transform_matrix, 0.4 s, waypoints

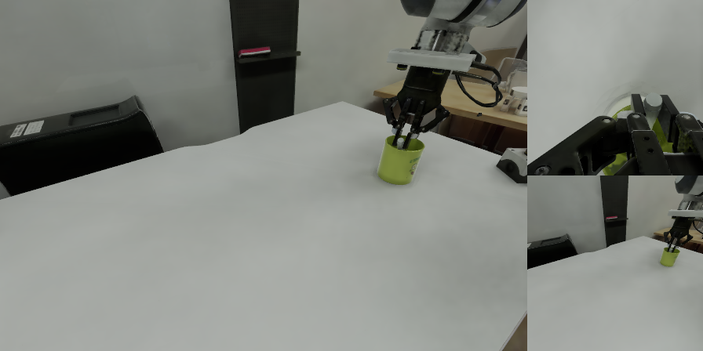R 544 -182 112, -8 31 -95, 97 25 -1, 15. Camera 270 362 389, 70 -44 -57, -55 -84 -2
matrix: -0.232 0.969 -0.085 0.544 0.917 0.247 0.312 -0.182 0.324 -0.005 -0.946 0.112; gripper: 0.015

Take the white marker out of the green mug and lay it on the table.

matrix: -0.229 0.969 -0.087 0.537 0.917 0.245 0.316 -0.146 0.327 -0.008 -0.945 0.226; gripper: 0.000
